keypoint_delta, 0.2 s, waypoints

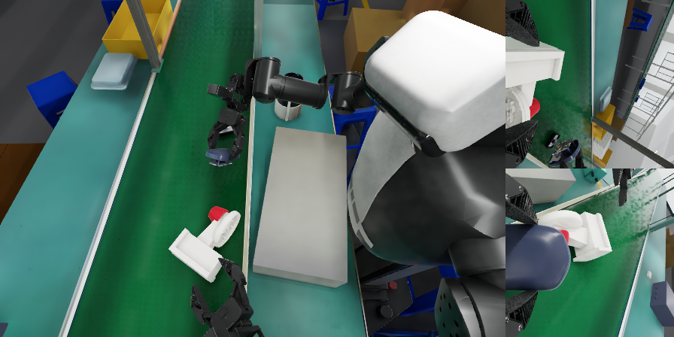R -111 739 492, -31 54 -78, -79 32 53, 83. L -124 722 129, -55 26 79, 67 -41 61, 92. Camera 922, 0 85 52, 100 0 0

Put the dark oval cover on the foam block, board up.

R503499494471478507533458454 L497501513527473505512483531
